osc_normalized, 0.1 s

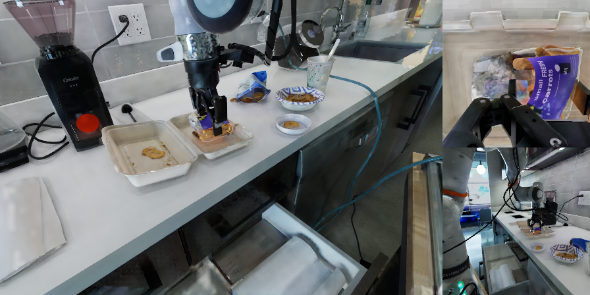R 562 99 37, -3 1 -100, -93 38 3, 59. Camera 239 466 301, 52 -65 -56, -81 -58 -8

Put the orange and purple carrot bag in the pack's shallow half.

[0.004, 0.001, -0.001, 0.000, 0.000, 0.000, 0.49]
